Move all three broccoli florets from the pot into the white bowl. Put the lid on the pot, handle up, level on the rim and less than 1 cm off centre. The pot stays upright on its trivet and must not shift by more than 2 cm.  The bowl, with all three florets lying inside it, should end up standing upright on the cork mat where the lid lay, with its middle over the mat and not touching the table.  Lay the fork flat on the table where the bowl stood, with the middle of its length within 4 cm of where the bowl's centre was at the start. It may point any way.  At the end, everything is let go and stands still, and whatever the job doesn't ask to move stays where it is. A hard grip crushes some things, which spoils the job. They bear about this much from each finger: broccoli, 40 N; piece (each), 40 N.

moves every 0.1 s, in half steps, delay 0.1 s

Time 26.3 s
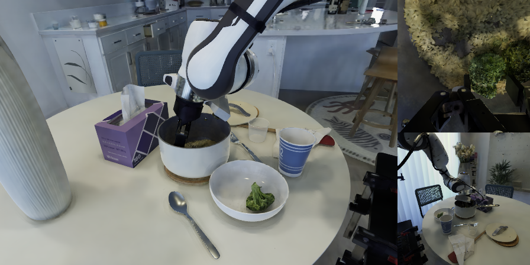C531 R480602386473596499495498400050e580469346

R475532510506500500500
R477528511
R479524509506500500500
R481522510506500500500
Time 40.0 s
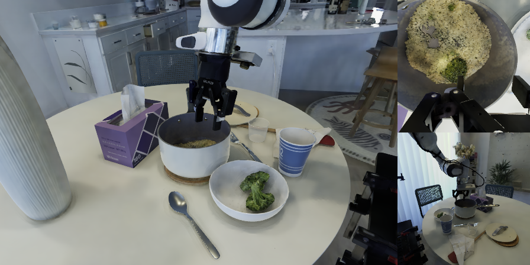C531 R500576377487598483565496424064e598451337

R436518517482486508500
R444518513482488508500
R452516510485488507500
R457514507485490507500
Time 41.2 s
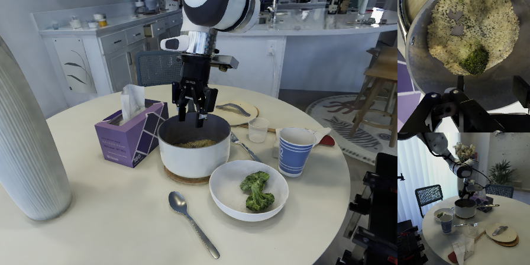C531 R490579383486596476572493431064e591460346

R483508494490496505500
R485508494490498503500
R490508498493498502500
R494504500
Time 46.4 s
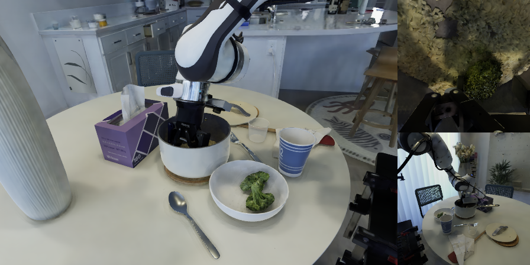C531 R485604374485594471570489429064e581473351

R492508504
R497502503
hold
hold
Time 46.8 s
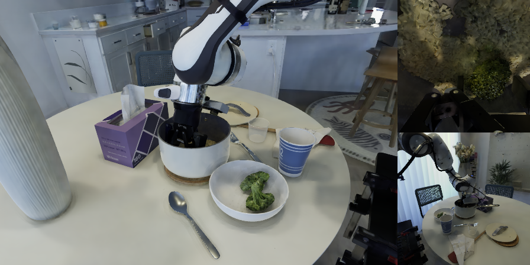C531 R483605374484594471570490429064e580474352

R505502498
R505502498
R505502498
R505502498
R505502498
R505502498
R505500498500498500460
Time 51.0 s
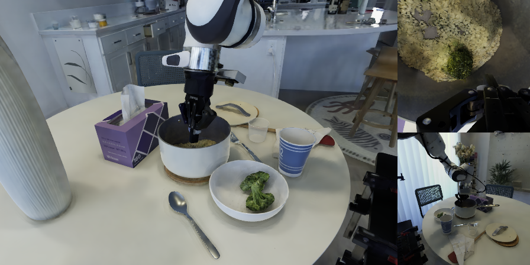C531 R493585374488596475560487421000e590459344

R482480519502498505500
R486484514
R492490510
R497496503
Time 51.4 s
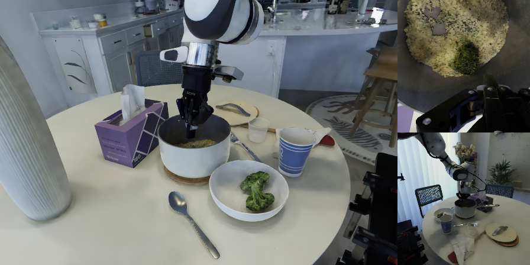C531 R490583376485596476560490421000e590459344

hold
R501502496
R501502496
hold
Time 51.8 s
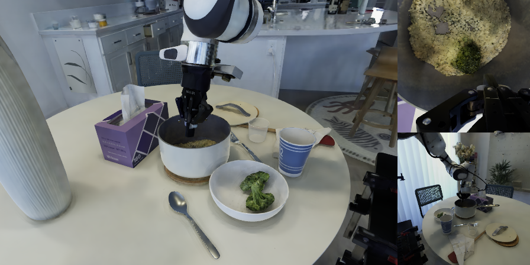C531 R490583376486596476561490422000e590459344

hold
hold
hold
R496504499501498503540
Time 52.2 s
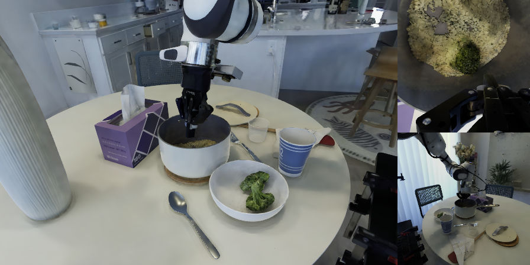C531 R490583376486596476561489422000e590459344

R494510500503496503540
R491514501503494503540
R490518503505494504540
R487522506506494507538
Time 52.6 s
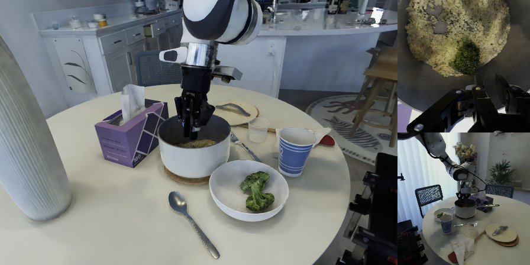C531 R490584376486596475563489423032e590459344

R486522508508494507528
R486520508508494507518
R486520508509494505509
R486520508509494505500
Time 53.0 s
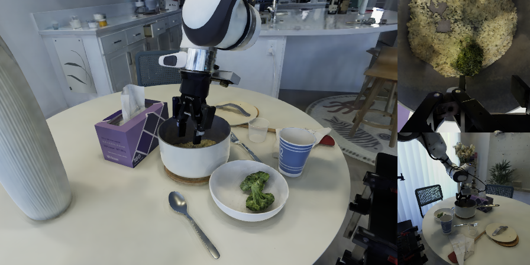C531 R489587376485596476566492425061e588461345

R486520508509494505500
R488522510509492505500
R488522510511492506500
R488524510511492506500
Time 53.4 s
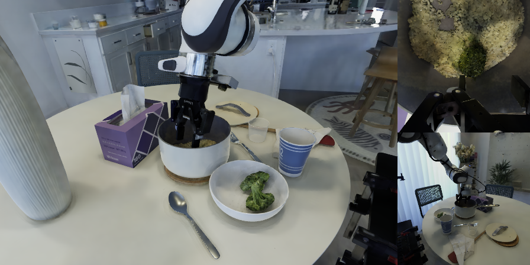C531 R488589376484596477569494428061e587462345

R488522510511492506500
R488520508509492505500
R489520507509494505500
R489520507507496505500
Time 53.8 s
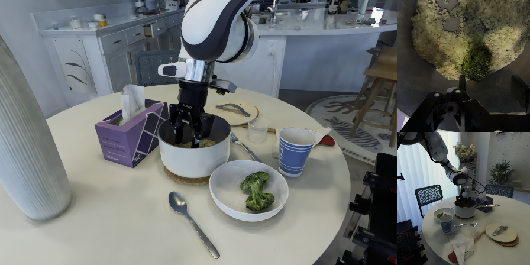C531 R487592376484596478571496430061e586464346

R488522504507498505500
R488522504505500504500
R488522504505500504500
R488522504506500502500
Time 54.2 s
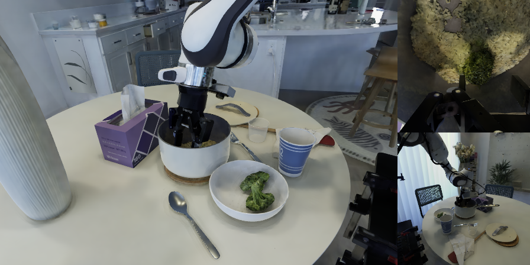C531 R487595376483596478572497430061e585465347

R488522504506500502500
R488520504506500502500
R488522504505500504500
R488522504507500505500
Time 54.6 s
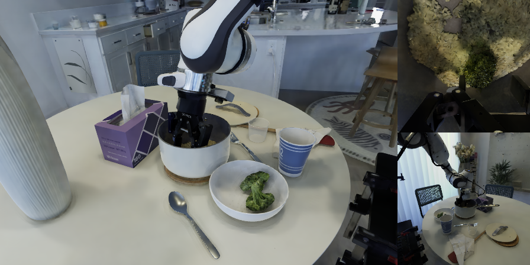C531 R486598375483596478572497430061e584467348

R488522504507500503500
R488522504506500502500
R488520504506500502500
R489520507506500502500
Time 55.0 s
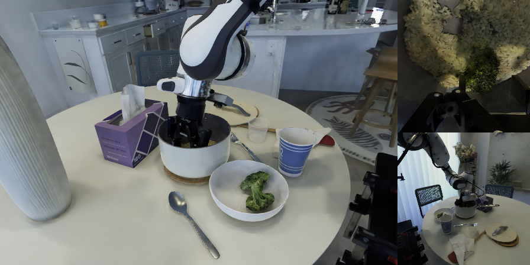C531 R485601375483596478572497431061e583468348

R489522507507500503500
R489518507507500503500
R490518505506500502500
R490514505506502502500
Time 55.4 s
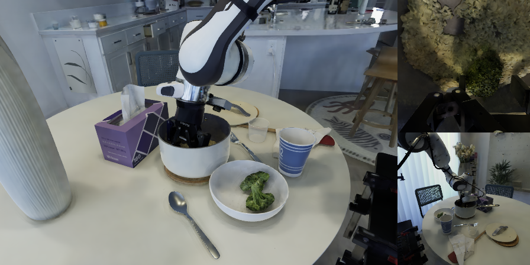C531 R485604374483596478572497431061e581470349

R491514507505502504500
R491512507505502504500
R492512505506502502500
R492510505506500502500
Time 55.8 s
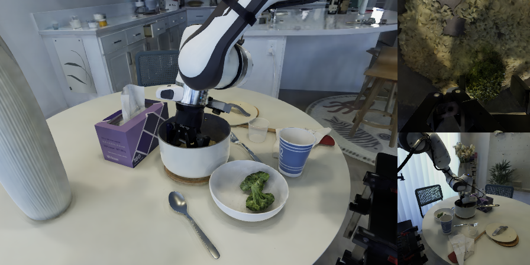C531 R484605374483596478572497431061e581471349

R492510505506500502500
R492508505506502502500
R493508508506502502500
R493508508506502502500
R493508508506502502500
R493508508506502502500
R493508508505502504500
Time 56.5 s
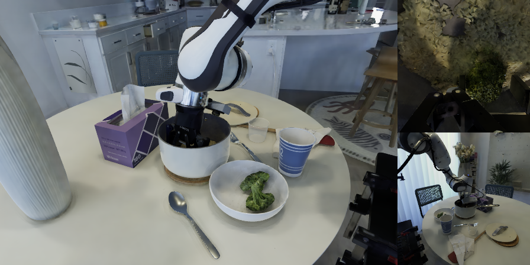C531 R484606374483596478573497431060e580472349

R491508507505502504500
R491508507505502504500
R491508507505502504500
R491508507505502504460
R493508508505502504460
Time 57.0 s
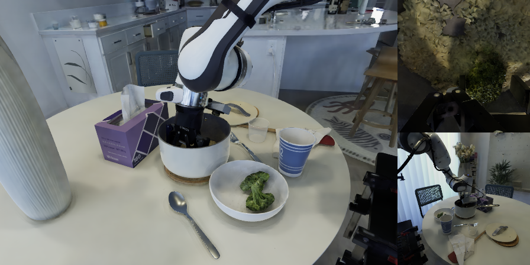C531 R484606374483596479573497431058e580472349

R493508506506502502460
R497506501504502501460
R500504500502502501460
R501504498502502501460
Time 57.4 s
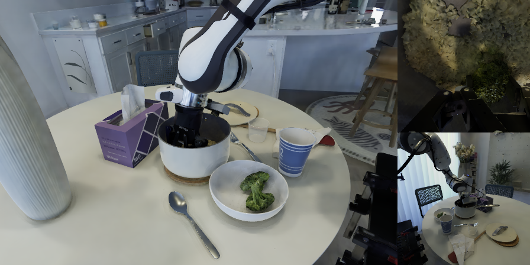C531 R483606375482596480572499431045e580472349

R501504498502502501460
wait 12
R502496501
R504490501
R507470505
R512450509
R520410514
R530374516
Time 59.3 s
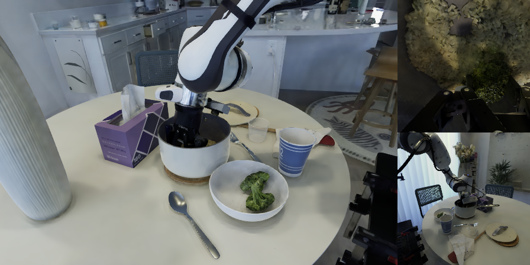C531 R483604376481596481572501431044e582470348

R551352500501514496490
R567342480500526494490
R585356450502540490490
R596372431500550487490
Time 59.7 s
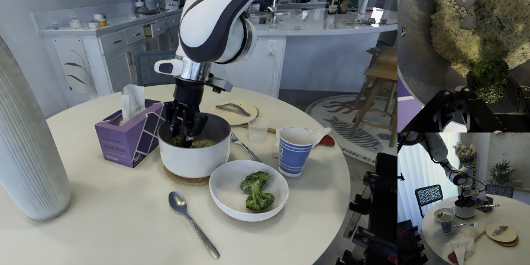C531 R485585379479597485566503425044e588461343

R597398423500552487490
R594418424500552487490
R590438431500554487490
R586452440502556488490
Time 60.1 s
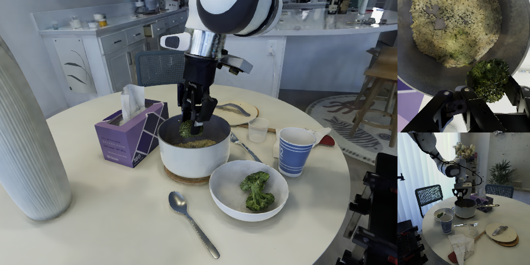C531 R493573369481598491546500411044e597450332

R584472446502558488490
R581486449504558489490
R575504453504560489490
R570518456504560489490
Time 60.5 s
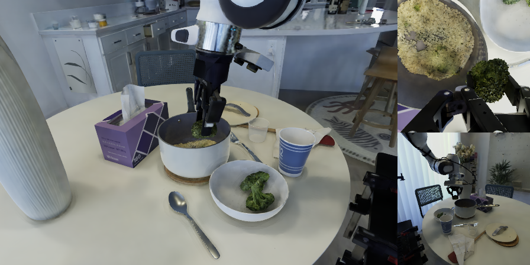C531 R501572362485599496520499402044e602445326

R563528462504560489490
R557536466502560488490
R551540472502560490490
R546544474502558490490
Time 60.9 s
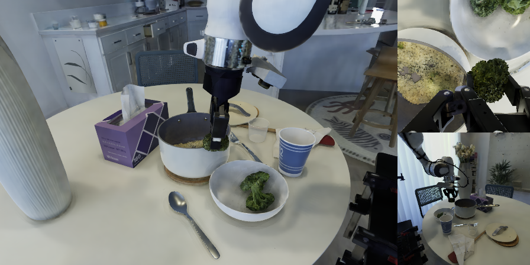C531 R507578357490600500491499400044e602445323

R543548477500558489490
R538554478497558490490
R536556479497560490490
R533558480497560490490
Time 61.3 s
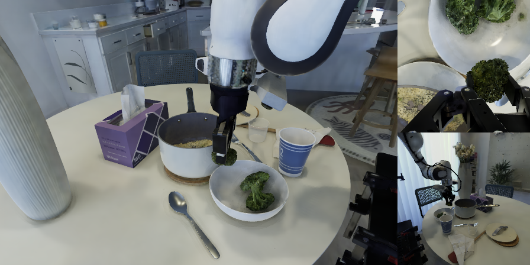C531 R511585354495600501464499407044e599446323

R530560483499550491490
R526558486498538493490
R523552489500528496490
R519534494500520496490
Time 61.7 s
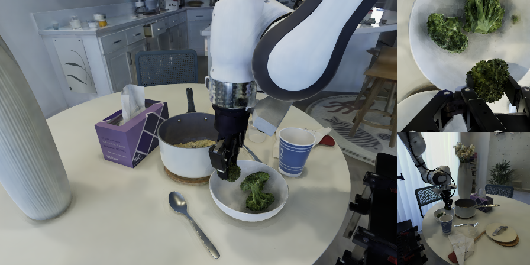C531 R513594351499600500445499416044e595449325

R518526496501514498490
R514520497501508498490
R513518499501506498490
R513518499
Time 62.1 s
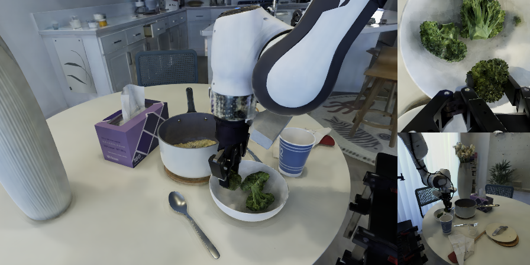C531 R514599351499600500442499418043e592451326

R513518499
R511516500
R511516500
R509512499
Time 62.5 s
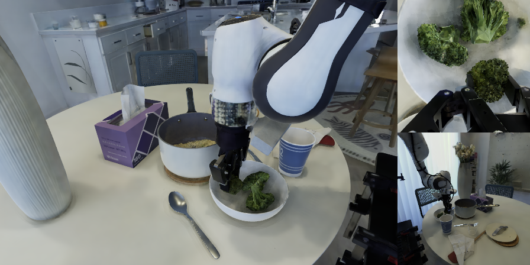C531 R514602351499600500442499419043e590452327

R509506499
R507500498
R506498500
R506496500
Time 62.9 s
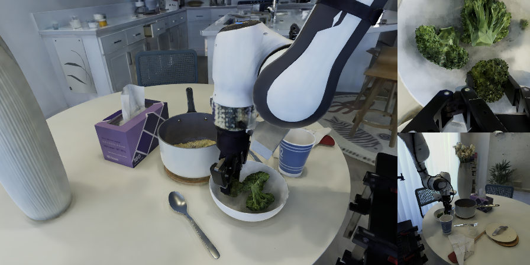C531 R514603351499600500442499419043e589453327

R508496501
R508496501
R507496498
R507496498
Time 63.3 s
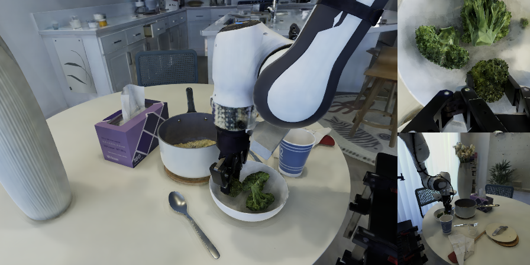C531 R515603351500600500441500419043e589453327

R507496498
R507496498
R507496498
R507496498
R507496498
R505494498
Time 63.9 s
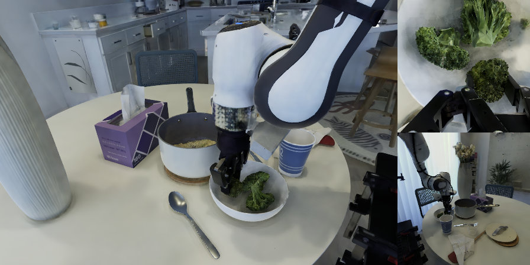C531 R515603351500600500440500420043e589452327

R504494500
R503496499
hold
hold
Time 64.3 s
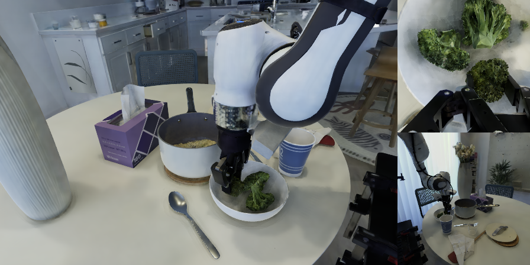C531 R515603351500600500440500420043e590452327

hold
hold
R498502499500500500515
R498502499500500500515
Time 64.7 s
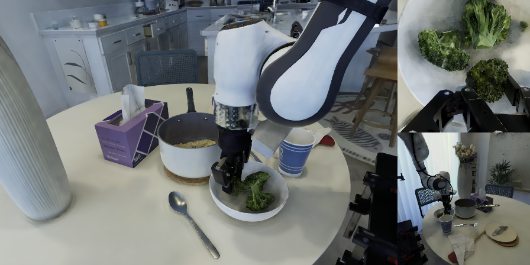C531 R516603351500600500440500420043e590452327

R498502499500500500515
R500500500500500500509
R499500502
hold
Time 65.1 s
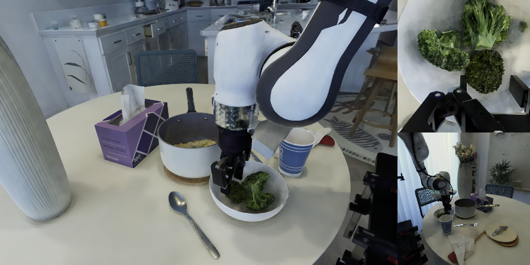C531 R516603351500600500441500420058e590451326

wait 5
R499478502
R499454502
R501416520
R504388536
R509380567
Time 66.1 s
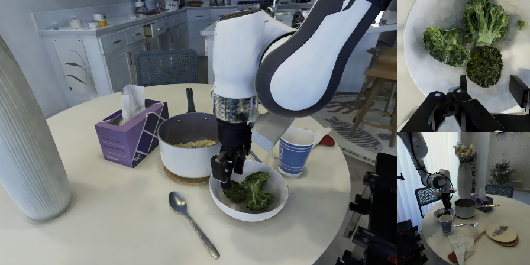C531 R515595353501600501440502420058e595449325

R515384593
R517396609497498501500
R516408613
R510416610
